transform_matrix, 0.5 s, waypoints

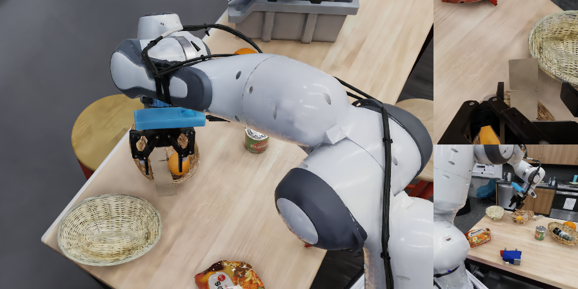R 546 49 123, -39 41 -82, 57 81 13, 71. Camera 148 269 997, 36 -35 -87, -70 -72 0
matrix: -0.718 0.574 -0.394 0.546 0.419 0.808 0.414 0.049 0.556 0.132 -0.821 0.123; gripper: 0.071

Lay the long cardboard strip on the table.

matrix: -0.746 0.549 -0.378 0.523 0.401 0.822 0.405 0.069 0.533 0.150 -0.833 0.076; gripper: 0.070
